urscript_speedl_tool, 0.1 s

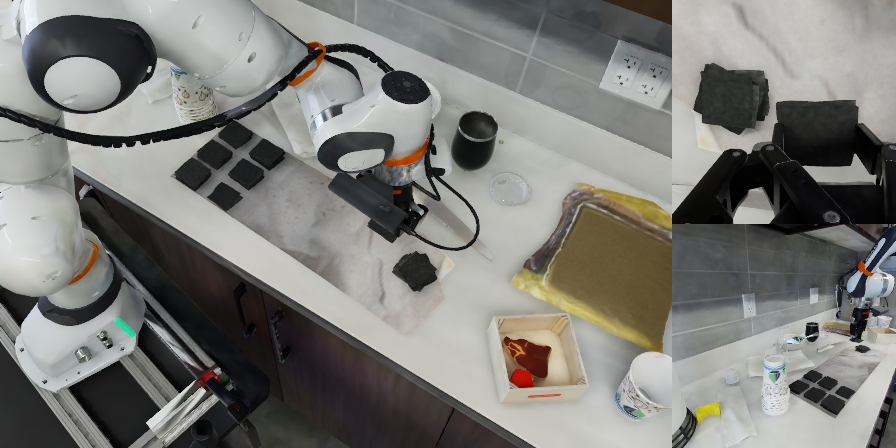R 94 956 659, -1 100 2, -75 -1 66, 54. Camera 1043, 0 82 57, 100 0 0

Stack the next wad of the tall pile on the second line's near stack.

speedl(in_tool([0.007, 0.001, 0.003, 0.00, 0.00, 0.00]), a=5)
rq_move(215)
